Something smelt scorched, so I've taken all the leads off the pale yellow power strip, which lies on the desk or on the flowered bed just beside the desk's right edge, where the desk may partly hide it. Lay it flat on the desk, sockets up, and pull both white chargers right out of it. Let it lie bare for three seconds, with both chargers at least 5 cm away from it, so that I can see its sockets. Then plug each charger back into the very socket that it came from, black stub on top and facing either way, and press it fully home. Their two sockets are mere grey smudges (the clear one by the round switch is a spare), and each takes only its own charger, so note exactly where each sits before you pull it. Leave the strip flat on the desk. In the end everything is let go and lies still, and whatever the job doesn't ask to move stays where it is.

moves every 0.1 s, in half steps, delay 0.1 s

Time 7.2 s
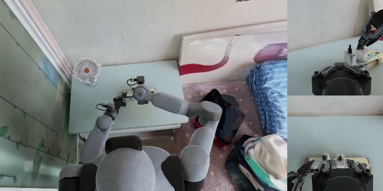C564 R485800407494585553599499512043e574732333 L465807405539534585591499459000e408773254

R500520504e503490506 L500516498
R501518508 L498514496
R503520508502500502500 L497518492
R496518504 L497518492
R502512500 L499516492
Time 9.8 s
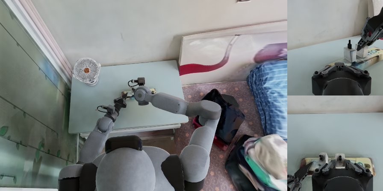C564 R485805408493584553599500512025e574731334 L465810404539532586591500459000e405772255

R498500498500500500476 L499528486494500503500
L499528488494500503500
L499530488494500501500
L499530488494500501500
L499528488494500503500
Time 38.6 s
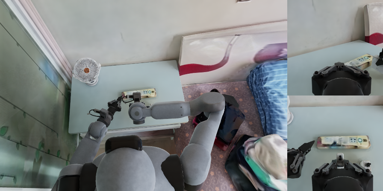C564 R481792377494585553599499512018e576716340 L459793391539533586591500459000e397768242

hold
hold
hold
hold
hold
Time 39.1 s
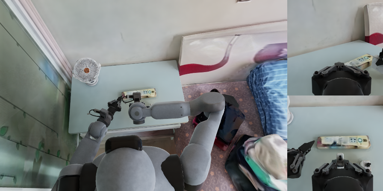C564 R481792377494585553599499512018e576716340 L459793391539533586591500459000e397768242

hold
hold
hold
hold
R493506527
R483512556
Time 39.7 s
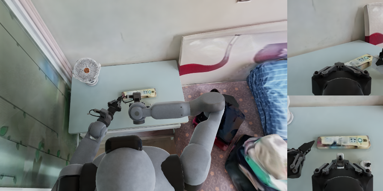C564 R481792378494585553599499512018e575716340 L459793391539533586591500459000e397768242

R481514574
R483514574
R483514574e470490517
R485512570e467492515
R488512561
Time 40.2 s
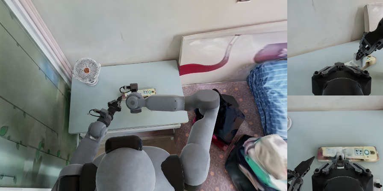C564 R475796396494585553599499513018e569715343 L459793391539533586591500459000e397768242

R491512547
R490508539
R491504533
R494502521
R497506514
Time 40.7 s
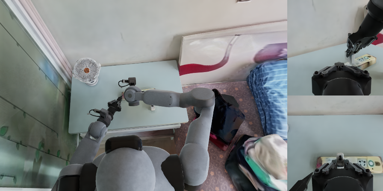C564 R474798404495585553599499512018e565715345 L459793391539533586591500459000e397768242

R497512510
R497516508
R498516504
R498514504
R498514504
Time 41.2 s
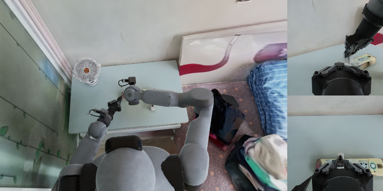C564 R473801406494585553599499512018e564716345 L459793391539533586591500459000e397768242

R496514504
R498508504
R498504502
hold
hold
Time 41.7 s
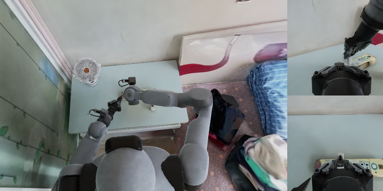C564 R473802407494585553599499512018e563717345 L459793391539533586591500459000e397768242

hold
R500508498
R500514496
R502516496
R500512500
R500510500
R500512498
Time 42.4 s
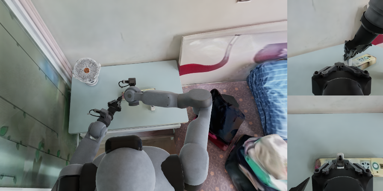C564 R473805407494584553599499512018e563718345 L459793391539533586591500459000e397768242

R502516496
R503518492
R503518490
R505518489
R505520487
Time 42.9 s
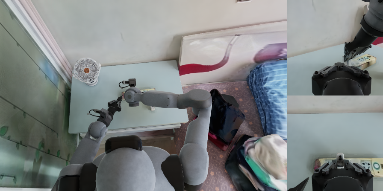C564 R473806407494584554599499512018e563719344 L459793391539533586591500459000e397768242

R505520487
R505518487
R505518487
R505518487
R505518487
R505518487
R505518487
R505518487
R501510494498500498524
R498502500500500500524
R498500502500500500520
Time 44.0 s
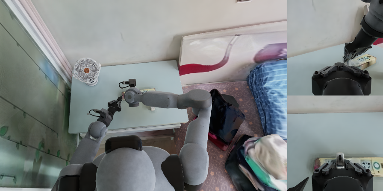C564 R473807406494584554599499512036e563718344 L459793391539533586591500459000e397768242

R500498504500500500506
R501472492
R500448482
R505422467
R516414454
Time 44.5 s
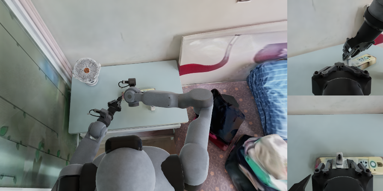C564 R474798403495584553599498511042e566716344 L459793391539533586591500459000e397768242

R531446451e551488483
R541482452e556500476
R553506448
R529502467
R531504467
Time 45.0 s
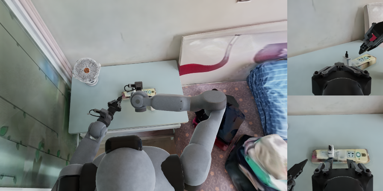C564 R484791392494584554599499512042e578713339 L459793391539533586591500459000e397768242

R544504459
R557508450
R531504465
R529504467
R539504464e538484476
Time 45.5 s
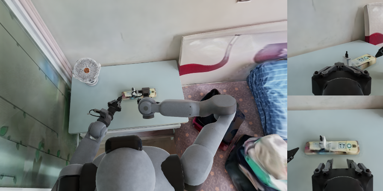C564 R494792384494584554599499512042e588712334 L459793391539533586591500459000e397768242

R542506460e540482474
R531502469
R518500482
R514502482
R516502482
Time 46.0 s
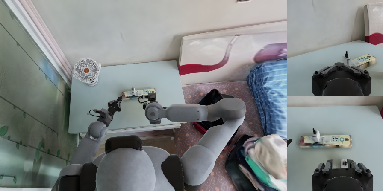C564 R502793378494584554599499512042e595710329 L459793391539533586591500459000e397768242

R516504482
R513502487
R509502487
R509502489e506488497
R509502489e506486497
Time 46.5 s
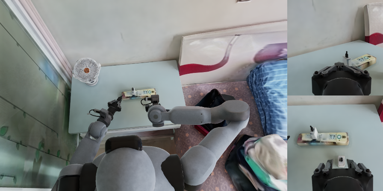C564 R505793375494584554599499512042e598709326 L459793391539533586591500459000e397768242

R509498491
R507500491
R504500496
hold
hold
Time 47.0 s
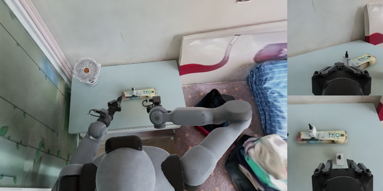C564 R507793373494584554599499512042e599708325 L459793391539533586591500459000e397768242

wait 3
R501518506
R501538510498500502500
R504552516
R504550518
R502542516
R501534512
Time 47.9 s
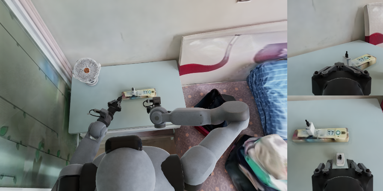C564 R506804376493584553599501512042e598711326 L459793391539533586591500459000e397768242

R501522510
R501520508e498518496
R499518508e498518496
R499516506
R499512506
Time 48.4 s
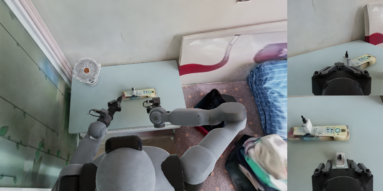C564 R506809378493584553599500512042e597714326 L459793391539533586591500459000e397768242

R501512506
R501512506
R501512506
R500510504
R500506502
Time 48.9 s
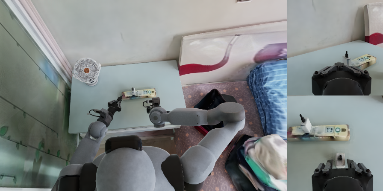C564 R506811379493584553599500512042e596715326 L459793391539533586591500459000e397768242

hold
hold
hold
R500500502500500500460
R500500502500500500460
R500500500500500500471
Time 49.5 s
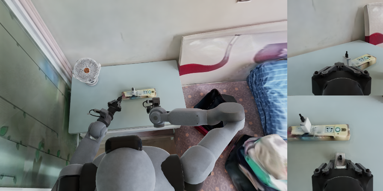C564 R506811379493584553599500512024e596715326 L459793391539533586591500459000e397768242

R500500500500500500476
R500500500500500500476
R500500500500500500476
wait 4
R500472500
R500444500
R475430533
R455438557
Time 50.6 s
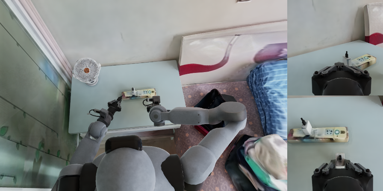C564 R505804380494585552599500512025e595714328 L459793391539533586591500459000e397768242

R451460571e459510532
R457482569e457520528
R460498560
R474496543
R476494543
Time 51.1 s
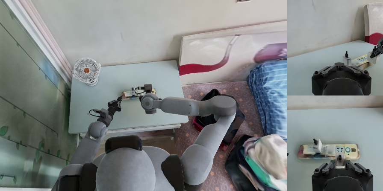C564 R494799395493585553599500512025e585715335 L459793391539533586591500459000e397768242

R472496543
R470494543500502500490
R478494536
R481494532e479512508
R490494521e488514503
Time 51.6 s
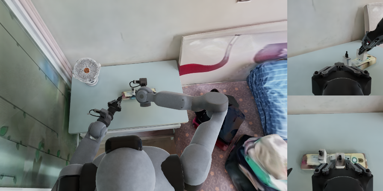C564 R487798404494585553599500512025e578715339 L459793391539533586591500459000e397768242

R493504513
R495510509
R495512507
R497510506
R495510507
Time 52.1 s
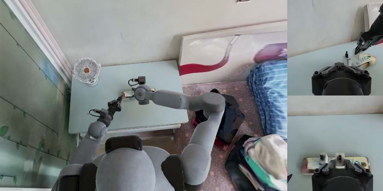C564 R486800406494585553599500511025e576718339 L459793391539533586591500459000e397768242

R495510507
R496510504
R498506504
hold
hold
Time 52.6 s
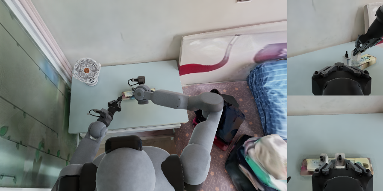C564 R485802408494585553599500511025e575719340 L459793391539533586591500459000e397768242

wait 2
R500504496
R499508494502498502490
R499510494
R502510496
R500508500
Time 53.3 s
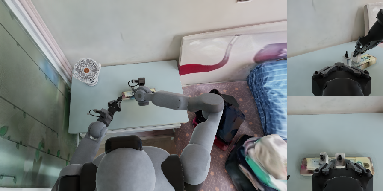C564 R485803407493584554599501512025e575719339 L459793391539533586591500459000e397768242

R500510498
R502514496
R503516494
R503516492
R505520489
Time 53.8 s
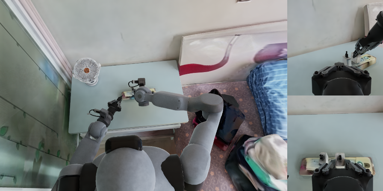C564 R485805408493584554599501512025e575720339 L459793391539533586591500459000e397768242

R505520487
R505520487
R505520487
R505520487
R505520487
R505520487
R505520487
R505520487
R505520487
R501510494498500498518
R498500498502500500518
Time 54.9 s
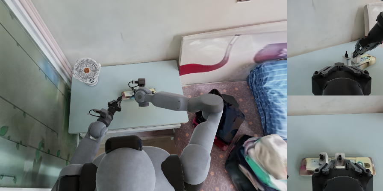C564 R485805408492583555599501512026e575720339 L459793391539533586591500459000e397768242

R498500498502500500515
R500496500500500502505
R503476492
R504454481
R499424474
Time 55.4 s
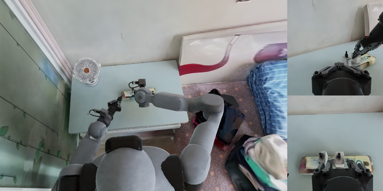C564 R486801406493583555599501512042e577719338 L459793391539533586591500459000e397768242

R501410468
R499402468e520480496
R499404468e518480496
R497422472
R498436480
